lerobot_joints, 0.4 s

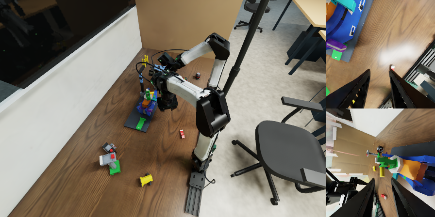R joints 1 92 51 -5 -63 25, 358 -95 173, 30 89 -34, 25 -42 -87, 34. L joints -38 96 82 -71 8 23, 240 35 151, -1 -15 -99, -88 -47 9, 40. Camera 117 508 782, 19 -59 -79, -95 -31 0
{"right_j1.pos": 0.6, "right_j2.pos": 92.0, "right_j3.pos": 51.4, "right_j4.pos": -5.5, "right_j5.pos": -62.9, "right_j6.pos": 25.1, "right_grip.pos": 36, "left_j1.pos": -38.1, "left_j2.pos": 96.0, "left_j3.pos": 81.8, "left_j4.pos": -71.0, "left_j5.pos": 8.3, "left_j6.pos": 23.2, "left_grip.pos": 42}

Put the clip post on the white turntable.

{"right_j1.pos": 1.4, "right_j2.pos": 93.9, "right_j3.pos": 51.8, "right_j4.pos": -5.1, "right_j5.pos": -64.3, "right_j6.pos": 25.7, "right_grip.pos": 35, "left_j1.pos": -42.6, "left_j2.pos": 90.1, "left_j3.pos": 70.7, "left_j4.pos": -69.9, "left_j5.pos": 4.0, "left_j6.pos": 19.4, "left_grip.pos": 45}
